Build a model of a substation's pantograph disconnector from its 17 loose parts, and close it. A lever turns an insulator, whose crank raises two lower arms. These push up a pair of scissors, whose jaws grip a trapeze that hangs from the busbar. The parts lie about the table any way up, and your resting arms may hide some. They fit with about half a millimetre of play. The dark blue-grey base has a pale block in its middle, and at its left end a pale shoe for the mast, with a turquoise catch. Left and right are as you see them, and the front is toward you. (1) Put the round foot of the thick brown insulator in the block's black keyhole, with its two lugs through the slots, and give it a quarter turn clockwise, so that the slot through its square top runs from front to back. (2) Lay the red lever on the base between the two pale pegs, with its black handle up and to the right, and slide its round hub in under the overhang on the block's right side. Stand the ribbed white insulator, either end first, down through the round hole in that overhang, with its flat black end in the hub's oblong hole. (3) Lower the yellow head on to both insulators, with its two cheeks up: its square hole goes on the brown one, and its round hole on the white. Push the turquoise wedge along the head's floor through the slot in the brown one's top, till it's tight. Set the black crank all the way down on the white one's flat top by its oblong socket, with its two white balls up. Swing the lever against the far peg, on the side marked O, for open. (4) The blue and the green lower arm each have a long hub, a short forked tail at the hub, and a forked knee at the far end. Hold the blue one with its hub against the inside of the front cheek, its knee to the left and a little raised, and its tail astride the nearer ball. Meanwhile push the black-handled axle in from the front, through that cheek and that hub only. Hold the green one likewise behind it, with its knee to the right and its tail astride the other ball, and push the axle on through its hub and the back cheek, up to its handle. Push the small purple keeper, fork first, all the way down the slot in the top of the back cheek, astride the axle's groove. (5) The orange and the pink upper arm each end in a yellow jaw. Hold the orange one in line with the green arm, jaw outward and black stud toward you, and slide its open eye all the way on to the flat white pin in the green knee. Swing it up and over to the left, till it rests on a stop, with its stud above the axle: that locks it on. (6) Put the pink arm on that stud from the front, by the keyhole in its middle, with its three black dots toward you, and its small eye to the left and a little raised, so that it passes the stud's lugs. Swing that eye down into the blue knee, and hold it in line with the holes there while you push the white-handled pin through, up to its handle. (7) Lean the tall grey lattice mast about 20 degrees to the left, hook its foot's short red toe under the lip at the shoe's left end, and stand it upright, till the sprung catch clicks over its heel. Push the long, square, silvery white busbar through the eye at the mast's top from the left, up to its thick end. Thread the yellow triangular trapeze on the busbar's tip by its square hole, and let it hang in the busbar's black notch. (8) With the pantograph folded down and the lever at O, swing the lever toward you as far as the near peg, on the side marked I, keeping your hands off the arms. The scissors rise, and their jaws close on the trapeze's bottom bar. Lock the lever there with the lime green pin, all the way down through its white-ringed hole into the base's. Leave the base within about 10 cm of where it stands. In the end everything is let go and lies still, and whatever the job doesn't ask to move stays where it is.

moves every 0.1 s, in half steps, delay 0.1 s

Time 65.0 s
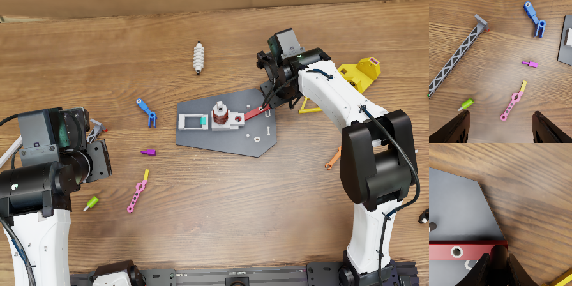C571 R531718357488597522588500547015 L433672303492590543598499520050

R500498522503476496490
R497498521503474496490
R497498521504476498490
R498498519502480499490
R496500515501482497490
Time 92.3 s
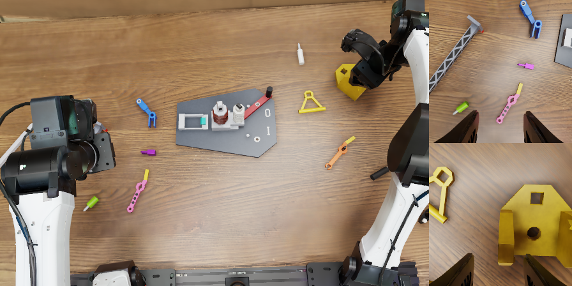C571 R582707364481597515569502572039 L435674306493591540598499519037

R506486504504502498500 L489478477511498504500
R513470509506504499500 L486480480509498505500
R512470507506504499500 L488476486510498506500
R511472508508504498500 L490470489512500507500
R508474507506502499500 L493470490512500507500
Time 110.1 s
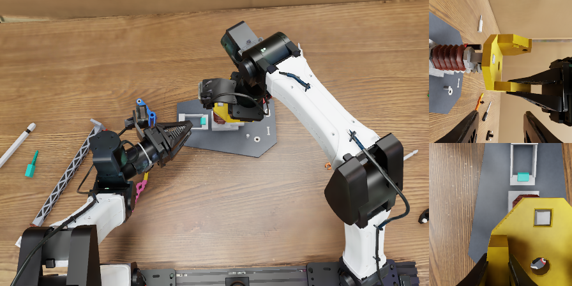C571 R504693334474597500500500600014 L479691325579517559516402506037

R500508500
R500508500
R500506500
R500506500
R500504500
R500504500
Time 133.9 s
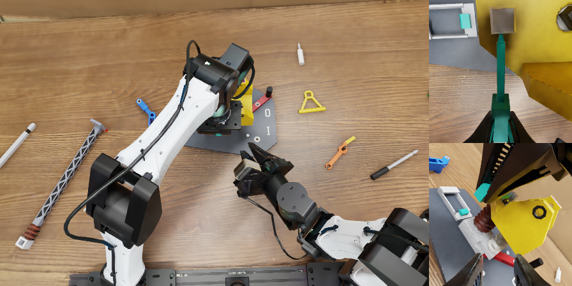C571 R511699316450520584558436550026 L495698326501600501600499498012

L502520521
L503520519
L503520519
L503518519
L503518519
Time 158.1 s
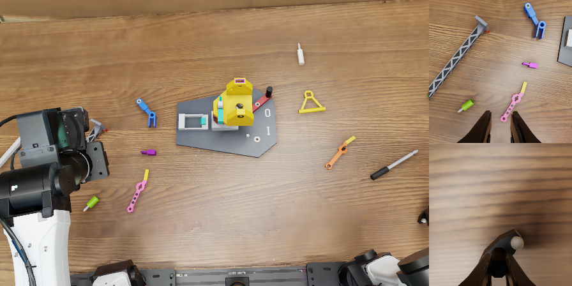C571 R619722282500596526600500499012 L433672303492590544598499519017

R502500499500500500488
R500500500500500500488
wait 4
R515462508503498492490
R530422516508496485490
R519398526509486482490
R508390534511478481490
R475408539507472488490
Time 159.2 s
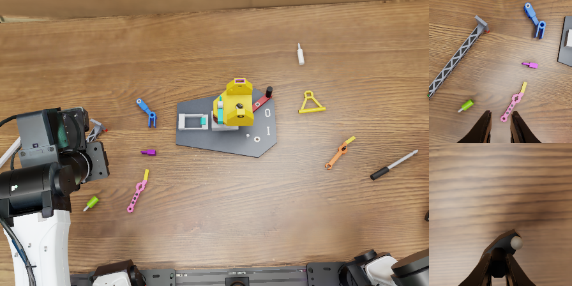C571 R620714283501596527600499501012 L433672303492590544598499519017

R455426544506470490490
R446432549507472492490
R467444536507482492490
R464448535507484492490
R452450539506482495490
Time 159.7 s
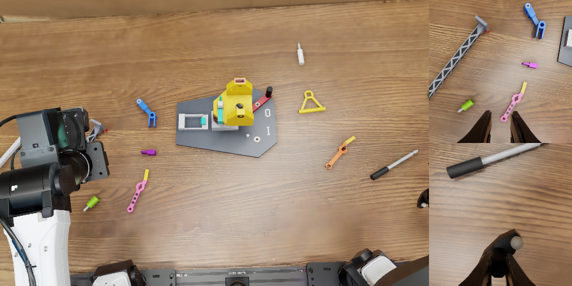C571 R610704289496596526598499519012 L433672303492590544598499519017

R439444543506480495490
R459452534508488494490
R459452534508488494490
R449454536505486496490
R438450542506480495490
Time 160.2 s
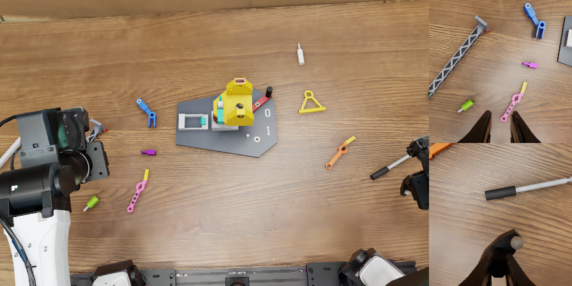C571 R596698296490596525594501535012 L433672303492590544598499519017

R458456532508488494490
R458458532506490495490
R449460536505486496490
R436458542503482496490
R457468530501490497490
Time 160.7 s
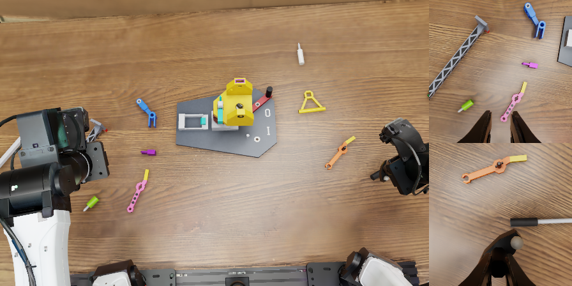C571 R585693302487596524588500548012 L433672303492590544598499519017

R457472530501490497490
R451470535503486496490
R436464542505480496490
R458468532503488496490
R457470530504488498490
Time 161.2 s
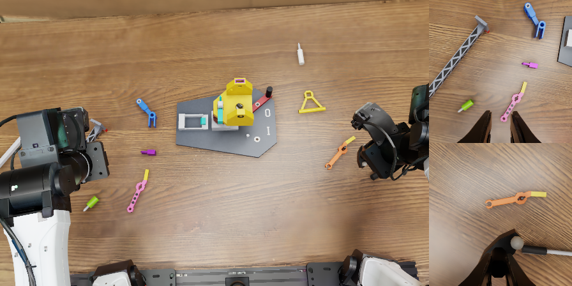C571 R573690309483596521580501560012 L433672303492590544598499519017

R449468536505484497490
R433466544505478497490
R453470532504486498490
R455472531504486498490
R446470535505484497490
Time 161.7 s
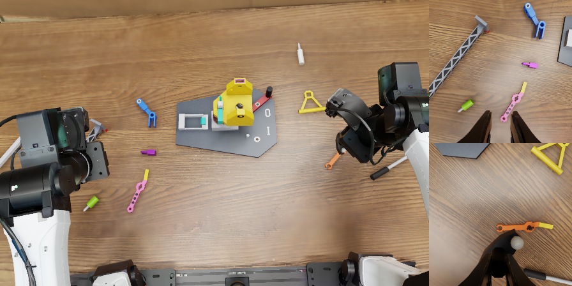C571 R561686316480596518571501571012 L433672303492590544598499519017

R431468545505478497490
R451472533505486497490
R453474532505486497490
R446472535505482497490
R430470543508476498490
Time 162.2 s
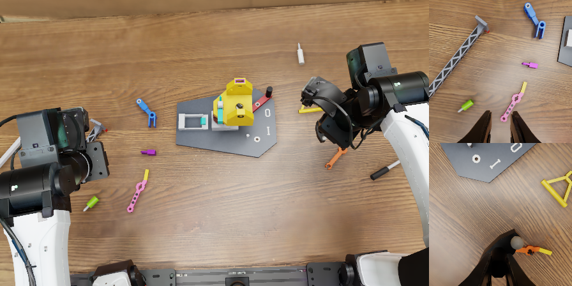C571 R550684322478596516561501579012 L433672303492590544598499519017

R451476531506482499490
R450476529506482499490
R442472535506478499490
R424472544506472499490
R445478529504478500490
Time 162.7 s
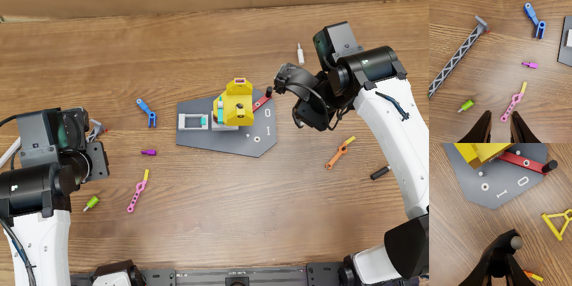C571 R537681330476596514550500587012 L433672303492590544598499519017

R445480529506476499490
R438478533507474501490
R420478541507468501490
R417486539505464502490
R416488537505462502490
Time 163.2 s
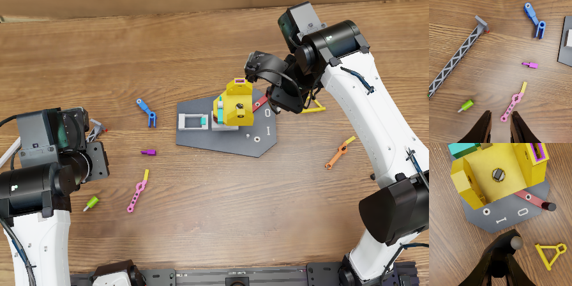C571 R523680338475596510534500594012 L433672303492590544598499519017

R420488532505462502490
R426500525505462502490
R434508519504462505490
R448512512504466503490
R466516503502476504490
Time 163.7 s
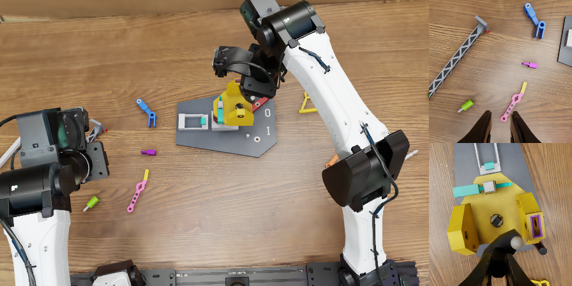C571 R511683344475597505516500599012 L433672303492590544598499519017

R479516499502484504490
R487516495501488502490
R493518490498490501490
R491514491498492501490
R493512490501492502490
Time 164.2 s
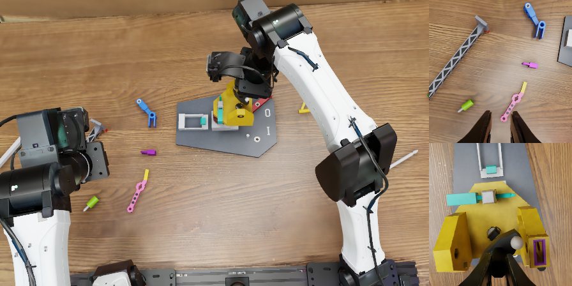C571 R509688344475597502509500600012 L433672303492590544598499519017

R491510491501494502490
R494508487501494502490
R493496490502494504490
R493488490504494503490
R491478491504494505490
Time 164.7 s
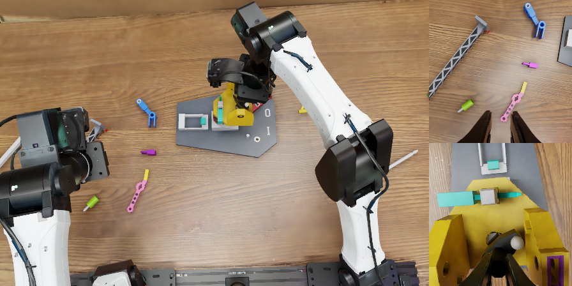C571 R509693344476597500509502600012 L433672303492590544598499519017

R491478491504494505490
R491478491504494505490
R492478493504494505490
R492478493504494505490
R496478495504496505490
R498480496
R499488498
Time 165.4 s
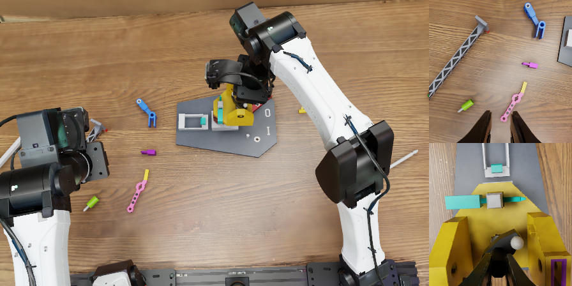C571 R508692343474597500506501600012 L433672303492590544598499519017

hold
hold
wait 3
R508508503499502498490
R516514505497504499490
R516516505
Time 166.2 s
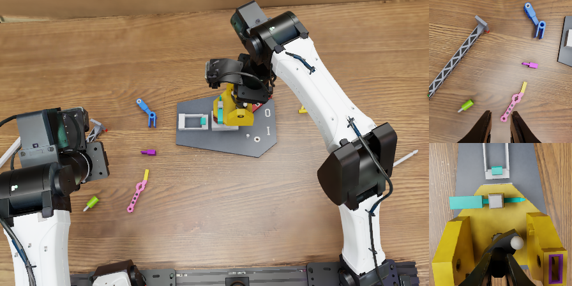C571 R508691343474597501506501600012 L433672303492590544598499519017

R512510505
R510506506
R510504506
R510502506503502501490
R510500506
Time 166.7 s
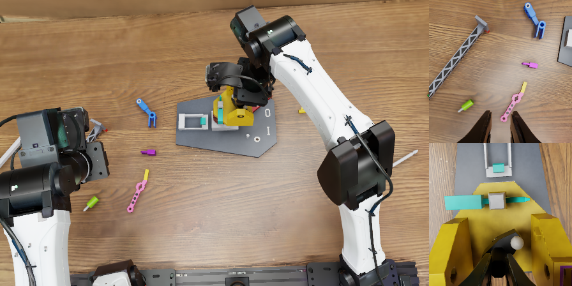C571 R508695343474597500506502600012 L433672303492590544598499519017

R510498506
R510498506
R510500506
R512502505
R511506504
